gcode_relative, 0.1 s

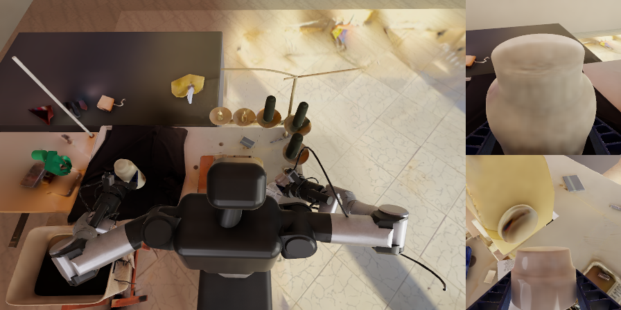R 291 -243 120, 55 59 -59, 74 -67 3, 63. L 305 501 187, 97 -16 -21, -16 -99 0, 90. Camera -168 -32 1278, 46 2 -89, 2 -100 -2

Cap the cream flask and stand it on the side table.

T1 G91 G1 X-1.0 Y-0.2 Z2.9 A1.3 B-0.5 C-0.1 S22.9
T2 G91 G1 X1.0 Y-6.1 Z1.0 A0.1 B0.1 C-1.7 S48.8
